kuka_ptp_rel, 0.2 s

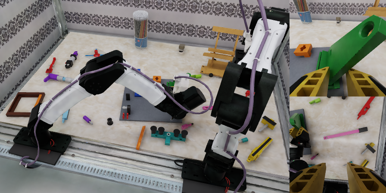R joints -17 72 79 -78 -10 -18, 249 -348 232, 33 8 -94, 5 -100 -6, 33. L joints -67 142 98 -6 -66 -47, 334 -145 52, 95 8 -30, 9 -100 0, 25. Camera -433 -181 755, 69 17 -70, 23 -97 -1

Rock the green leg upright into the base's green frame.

R: PTP_REL {A1 -1.45, A2 4.97, A3 2.30, A4 0.10, A5 -0.15, A6 5.87}
R: GRIP(33.5)
L: PTP_REL {A1 -0.87, A2 -0.18, A3 0.55, A4 -3.01, A5 -0.24, A6 -2.34}
L: GRIP(25.9)
